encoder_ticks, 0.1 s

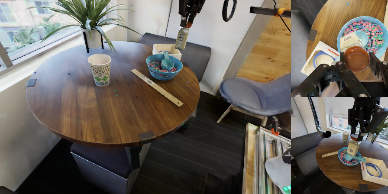R joints 4 6 -16 -90 0 97 3, 586 -119 243, 2 -2 -100, 28 96 -2, 43. Camera 414 514 400, 33 -67 -67, -85 -52 10
2091,2114,1869,1027,2051,3156,2085,43

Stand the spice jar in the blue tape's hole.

2053,2213,1856,1184,2093,3081,2021,4
